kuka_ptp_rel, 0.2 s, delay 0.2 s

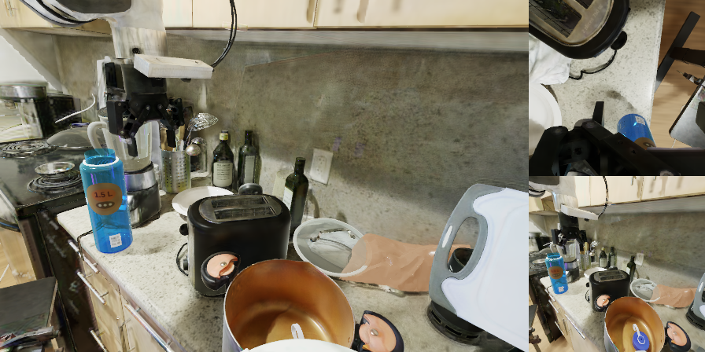R joints 8 -19 9 -127 -1 109 -100, 442 127 479, 3 -5 -100, -90 -43 -1, 84. Camera 367 -413 658, 50 77 -39, 86 -51 9

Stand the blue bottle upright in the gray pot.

PTP_REL {A1 1.93, A2 0.06, A3 3.70, A4 0.61, A5 1.94, A6 -0.38, A7 6.25}
GRIP(85.1)
